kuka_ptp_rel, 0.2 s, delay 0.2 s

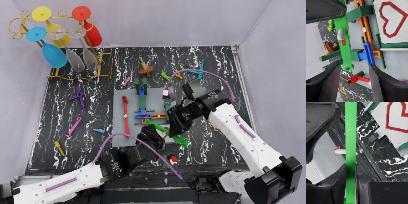R joints 25 90 76 -66 -42 -8, 200 -89 180, -19 64 -74, 54 -57 -63, 14. L joints -69 78 50 -13 -17 59, 208 -12 165, 54 -57 -62, -62 23 -75, 45. Camera 73 -3 839, 37 -2 -93, -2 -100 1

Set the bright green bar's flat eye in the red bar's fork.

R: GRIP(0.0)
L: PTP_REL {A1 -0.03, A2 0.02, A3 -0.14, A4 0.19, A5 -0.08, A6 -0.20}
L: GRIP(45.6)
